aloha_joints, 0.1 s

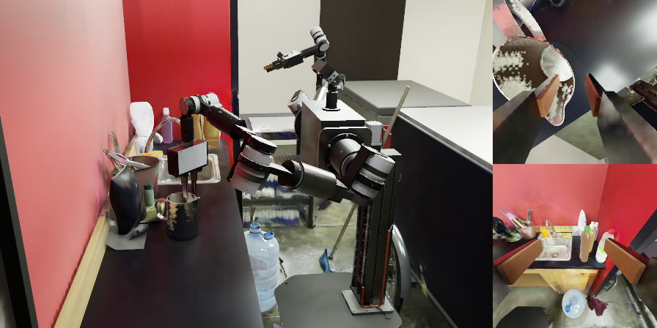R joints 140 32 -47 -115 127 93 43, 173 -534 415, 93 2 -36, 2 -100 -1, 74. L joints -26 72 6 -76 -114 98 -15, 552 298 140, 0 -1 -100, -70 -72 0, 31. Camera 512 1775 774, -9 -93 -34, -99 10 0
[-0.461, 1.252, 0.098, -1.335, -1.985, 1.712, -0.255, 0.42, 2.447, 0.563, -0.827, -2.005, 2.214, 1.622, 0.759, 1.00]

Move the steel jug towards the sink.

[-0.438, 1.243, 0.105, -1.351, -1.974, 1.693, -0.260, 0.39, 2.447, 0.563, -0.827, -2.005, 2.214, 1.622, 0.759, 1.00]
